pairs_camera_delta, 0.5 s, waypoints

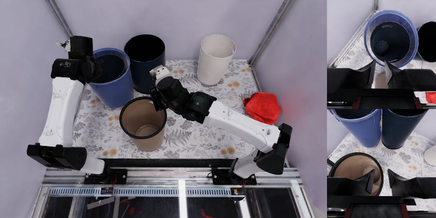R -21 -47 701, -47 -34 81, 83 -48 28, 43. L -295 -150 712, -32 -26 91, 81 -57 12, 28. Camera 858, -2 -51 -86

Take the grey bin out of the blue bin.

R: position x=-2 y=-6 z=-10 rotation rx=+2.5 ry=-1.3 rz=+1.1 grip=-1 | L: position x=-54 y=-34 z=+17 rotation rx=-0.5 ry=-10.1 rz=-4.6 grip=-1
